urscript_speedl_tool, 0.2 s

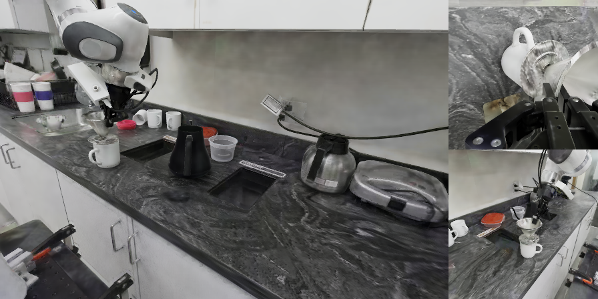R -355 213 690, -42 85 30, -69 -52 50, 9. Camera 380, 3 38 93, 100 -7 0

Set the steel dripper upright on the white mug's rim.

speedl(in_tool([-0.002, -0.001, 0.002, 0.00, 0.00, 0.00]), a=5)
rq_move(255)
